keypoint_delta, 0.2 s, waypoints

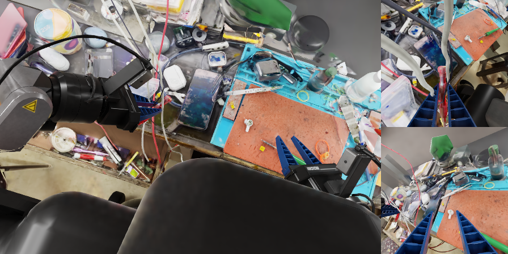R 195 673 84, -34 44 83, 85 53 6, 40. L -77 718 165, 71 70 10, 43 -31 -85, 13. Camera 834, 0 99 17, 100 0 0

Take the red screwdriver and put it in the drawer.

R582481468544535509568501499 L477526460455539509477517491
